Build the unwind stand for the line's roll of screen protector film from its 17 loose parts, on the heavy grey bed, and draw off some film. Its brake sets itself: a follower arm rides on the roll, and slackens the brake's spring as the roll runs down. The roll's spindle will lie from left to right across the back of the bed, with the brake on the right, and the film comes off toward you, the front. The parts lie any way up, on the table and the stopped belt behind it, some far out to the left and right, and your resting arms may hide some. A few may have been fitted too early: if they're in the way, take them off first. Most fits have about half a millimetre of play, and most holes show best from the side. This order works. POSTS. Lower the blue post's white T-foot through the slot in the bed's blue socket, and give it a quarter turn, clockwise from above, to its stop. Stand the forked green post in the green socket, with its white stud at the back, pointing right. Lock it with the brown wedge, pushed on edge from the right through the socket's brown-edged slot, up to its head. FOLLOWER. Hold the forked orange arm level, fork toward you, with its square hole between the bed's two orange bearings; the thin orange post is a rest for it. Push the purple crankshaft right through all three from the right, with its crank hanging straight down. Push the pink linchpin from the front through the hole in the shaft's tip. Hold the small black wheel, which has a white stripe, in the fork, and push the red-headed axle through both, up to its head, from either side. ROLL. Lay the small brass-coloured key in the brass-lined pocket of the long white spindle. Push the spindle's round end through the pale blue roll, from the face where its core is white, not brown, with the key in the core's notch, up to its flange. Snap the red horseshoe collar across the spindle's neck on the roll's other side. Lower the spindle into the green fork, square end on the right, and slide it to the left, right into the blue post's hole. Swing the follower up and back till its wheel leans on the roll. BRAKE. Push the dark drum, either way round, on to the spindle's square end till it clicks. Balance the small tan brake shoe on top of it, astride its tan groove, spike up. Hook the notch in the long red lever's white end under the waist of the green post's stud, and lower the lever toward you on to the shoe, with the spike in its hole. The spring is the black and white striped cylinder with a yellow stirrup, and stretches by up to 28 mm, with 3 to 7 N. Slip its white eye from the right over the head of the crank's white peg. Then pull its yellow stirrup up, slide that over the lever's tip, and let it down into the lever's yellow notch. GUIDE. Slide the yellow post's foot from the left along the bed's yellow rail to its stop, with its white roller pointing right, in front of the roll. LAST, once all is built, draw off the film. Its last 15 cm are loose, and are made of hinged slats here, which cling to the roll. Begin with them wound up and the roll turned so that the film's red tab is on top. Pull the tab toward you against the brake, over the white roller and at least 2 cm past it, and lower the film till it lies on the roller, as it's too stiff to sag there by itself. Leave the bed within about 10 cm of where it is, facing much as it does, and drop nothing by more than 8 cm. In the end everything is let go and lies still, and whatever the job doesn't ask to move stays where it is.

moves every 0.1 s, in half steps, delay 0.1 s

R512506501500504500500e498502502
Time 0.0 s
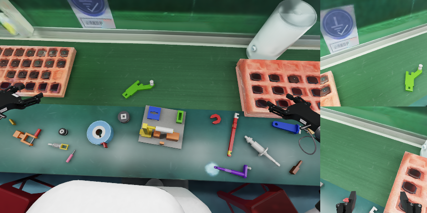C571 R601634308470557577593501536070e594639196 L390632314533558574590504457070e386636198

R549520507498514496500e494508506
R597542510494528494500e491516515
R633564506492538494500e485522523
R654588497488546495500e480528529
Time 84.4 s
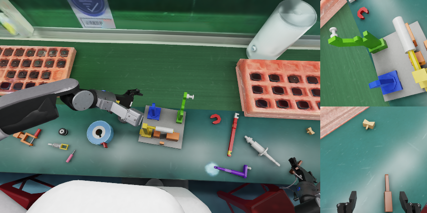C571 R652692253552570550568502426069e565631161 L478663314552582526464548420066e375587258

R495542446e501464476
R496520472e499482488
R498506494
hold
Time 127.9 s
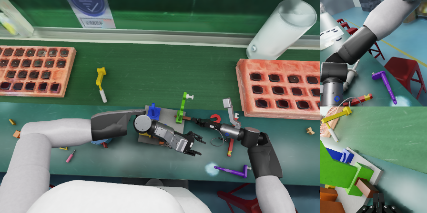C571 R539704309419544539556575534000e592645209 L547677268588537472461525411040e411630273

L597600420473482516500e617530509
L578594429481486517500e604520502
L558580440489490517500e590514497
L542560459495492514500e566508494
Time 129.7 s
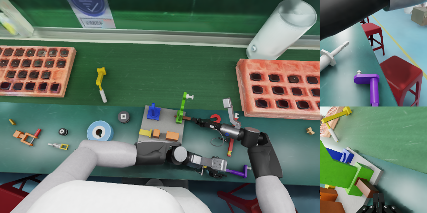C571 R539704309419544539556575534000e592645209 L576705248587545479476501403040e442648261

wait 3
L502502500500500500491
L506504500500500500491
L510504499500500500494
L510502495
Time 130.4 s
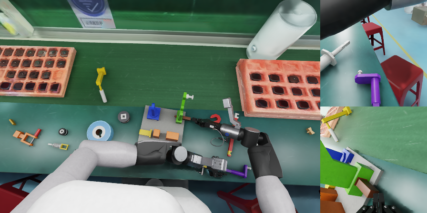C571 R539704309419544539556575534000e592645209 L577706249587545479476501403032e443648261

L510502495
L508502498
L508502496498502500489
L508504496498502500489e507510486
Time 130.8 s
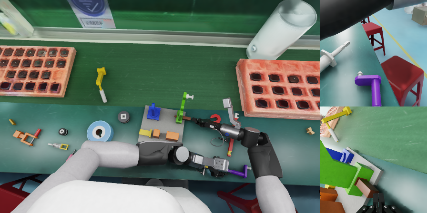C571 R539704309419544539556575534000e592645209 L578706248587545479476501403030e444648261

L510502495500500498492e507510482
L506502498
hold
hold
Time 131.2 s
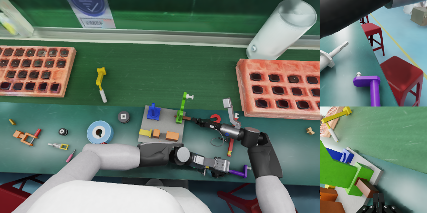C571 R539704309419544539556575534000e592645209 L579707248587545479476501403020e445649259

hold
hold
L502498498500500500480
L504498498500500500480
L502498498500500500489
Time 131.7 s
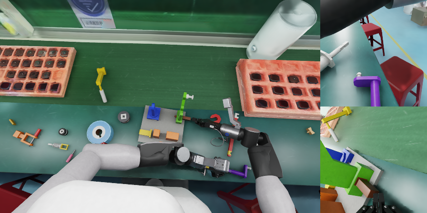C571 R539704309419544539556575534000e592645209 L580707248587545479476501403011e445649259

L502498500500500500489
L500500500500500500489
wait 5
L500460500
L500420500
L502392504
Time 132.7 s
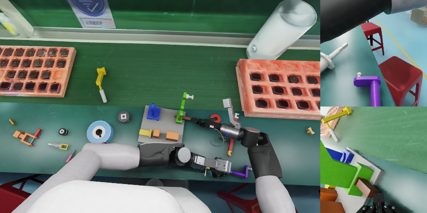C571 R539704309419544539556575534000e592645209 L580702247587545479476500403011e444649260

L500394504
L500436502
L500476502
hold
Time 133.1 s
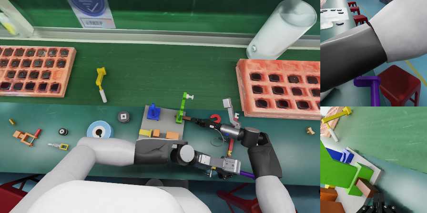C571 R539704309419544539556575534000e592645209 L580686247587544479476501403011e441646264

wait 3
L494504500496502504490e498496504
L478510501493508510490e493490514
L456512507487514519490e484478527
L435508514480518525490e476468540
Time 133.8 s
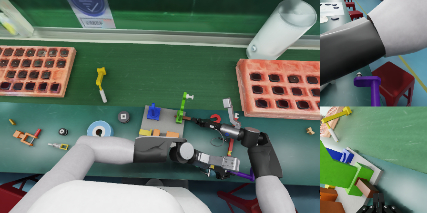C571 R539704309419544539556575534000e592645209 L576688247583548473471495404011e440644266

L417492513472520530490e471458546
L405472514466522530490e467450550
L399444512462524528490e465442550
L399418512460522527490e465438548
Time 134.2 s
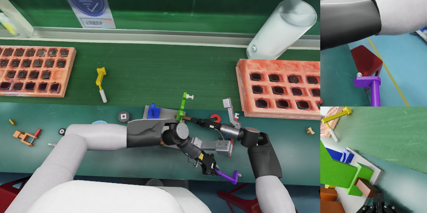C571 R539704309419544539556575534000e592645209 L558685246565554447461465415011e435636274

L406394510457520523490e467438542
L418384509459518517490e470442534
L432388510465514512490e474448528
L450408509474510508490e477460519
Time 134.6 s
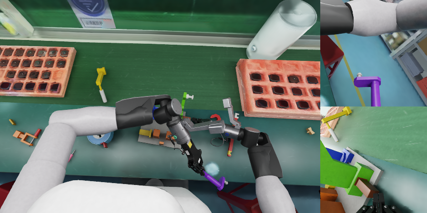C571 R539704309419544539556575534000e592645209 L540664246548542423457435438011e429625282

L470442508484504503490e485474511
L488476503494502500490e492488504
L496496500
hold
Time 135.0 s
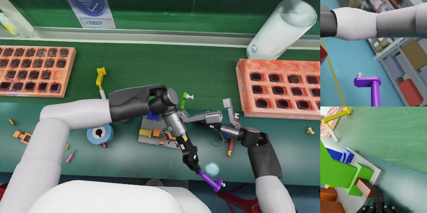C571 R539704309419544539556575534000e592645209 L534654247545535418457428446011e426620284

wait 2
L506504538504488498490e486500497
L515510639515454489490e449496491
L502508766529416482490e406492478
L455500845535396484490e386488467
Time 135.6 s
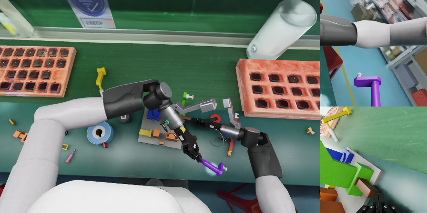C571 R539704309419544539556575534000e592645209 L537655265562538432466435432011e420620283

L453494719521436491490e428492476
L429488687518444495490e440490476
L437482656518452493490e453492479
L446490607512468497490e467494484
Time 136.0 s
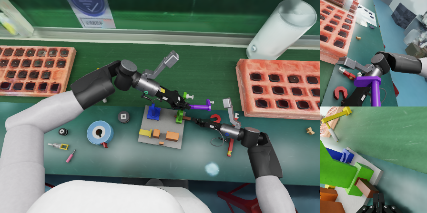C571 R539704309419544539556575534000e592645209 L527654313588541477501450413011e406618278

L487496521502494500490
hold
hold
hold
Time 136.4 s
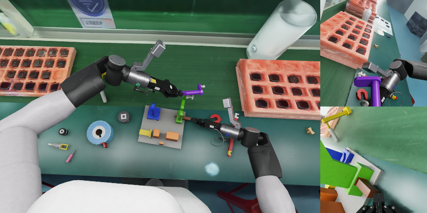C571 R539704309419544539556575534000e592645209 L523653321590541486508452412011e402617277

hold
R504500504502500500500e500500502
R515502511509500491500e504496500
R531500520519498481500e510492499
R546494529528496470500e516486497
R556486539536496462500e520482497
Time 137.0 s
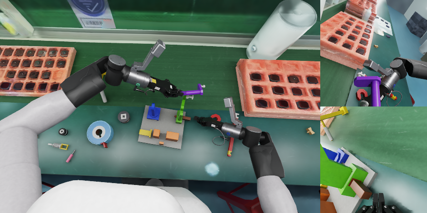C571 R544705312423547542563566541000e593644209 L523653321590541486508452412011e402617277

R563474546543494457500e524478495
R565460552551488453500e526474496
R563444554557484450500e528470498
R553426553561482448500e530468496
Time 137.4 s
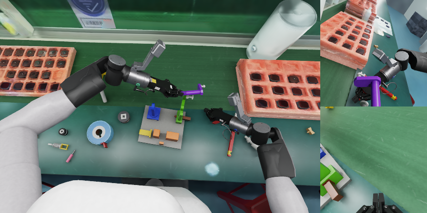C571 R556699322436553555574526562000e597639208 L523653321590541486508452412011e402617277

R539412548561478448500e530466496
R520400539561470450500e528464498
R502394528563466454500e528464500
R485396515561462456500e526462500
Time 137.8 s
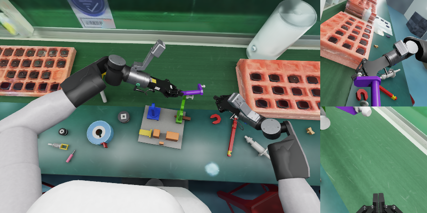C571 R563680332443547568561468573000e603633208 L523653321590541486508452412011e402617277

R468404498556458459500e524464501
R459412486550458463500e522464503
R452426475544458467500e520466503
R452442467536460472500e518470503
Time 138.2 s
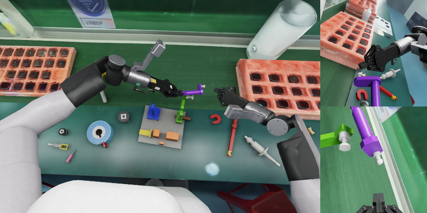C571 R556661331435537566525428565000e608626208 L523653321590541486508452412011e402617277

R456456465531464476500e514474503
R462468466525470480500e512478503
R472480472517476485500e508484502
R485488481507486492500e504490502
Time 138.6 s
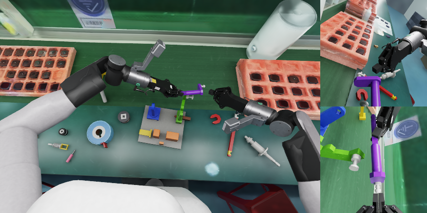C571 R548653324426535557498414551000e610621208 L523653321590541486508452412011e402617277

R496494494502494496500e502496502
hold
hold
hold
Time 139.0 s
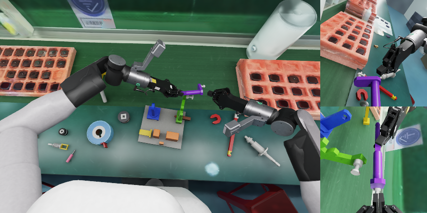C571 R547652323424536554493413549000e611620209 L523653321590541486508452412011e402617277

hold
R500500500500500500540
R500500500500500500540
R500500500500500500537
R500500500500500500518
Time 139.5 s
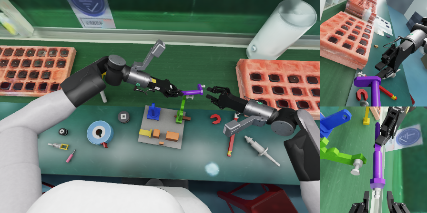C571 R547652323424536554493413549033e611620209 L523653321590541486508452412011e402617277

R500500500500500500506
hold
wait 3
R496502502
R494502504
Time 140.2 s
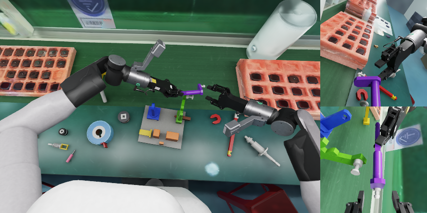C571 R546652323424536554493413549044e611620209 L523653321590541486508452412011e402617277

R494504504
R494504506
R494504506
R494502506
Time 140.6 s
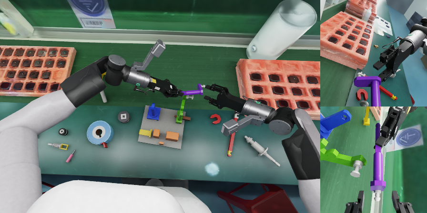C571 R545652324424536554493413549044e611621210 L523653321590541486508452412011e402617277

R494502506
R494504506
R494504506502502500500
R494504506
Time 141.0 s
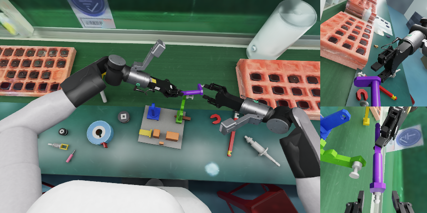C571 R544653325424536554493413548044e610622211 L523653321590541486508452412011e402617277

R492502504
R492502504
R492502506
R492502506
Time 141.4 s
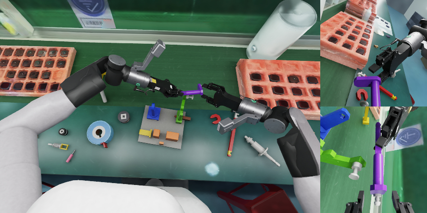C571 R543654326424536555493413548044e609624211 L523653321590541486508452412011e402617277

R494502506
R494504506
R494504506
R494504504
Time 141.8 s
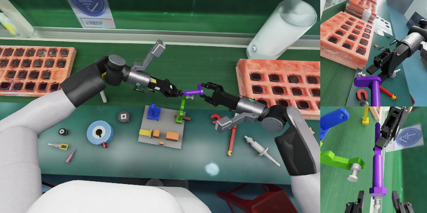C571 R541654327424536555493413548044e609625212 L523653321590541486508452412011e402617277

R494502506
R494504506
R494504506
R494504506
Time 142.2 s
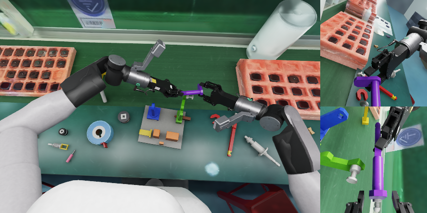C571 R540655328424536555493412548044e608626213 L523653321590541486508452412011e402617277

R496502504
R496502504500502500490
R494502504500502500490
R492502504500500500493
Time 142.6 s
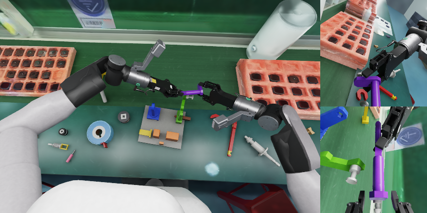C571 R540655329425536555493413548039e608627214 L523653321590541486508452412011e402617277

R494500502
hold
hold
hold
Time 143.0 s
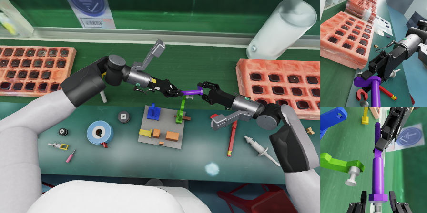C571 R539655329425536555493413548036e607627215 L523653321590541486508452412011e402617277

R500502502500500500474
R500502500500500500474
R500500500500500500483
R500500500502500500485
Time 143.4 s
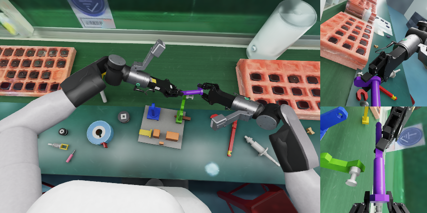C571 R539656329425536555493413548025e607628215 L523653321590541486508452412011e402617277

R500500500502500500485
R500500500500500500485
hold
hold
